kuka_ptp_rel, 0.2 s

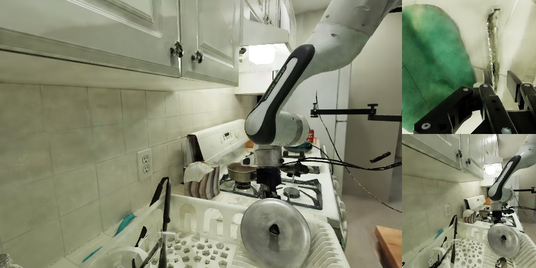R joints 6 18 -16 -137 34 137 -61, 434 -29 39, -15 35 -93, -37 85 38, 26. Camera 362 529 401, 47 -87 -17, -88 -48 -2

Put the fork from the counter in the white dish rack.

PTP_REL {A1 -0.02, A2 0.75, A3 0.38, A4 0.00, A5 0.78, A6 0.65, A7 -0.50}
GRIP(25.6)
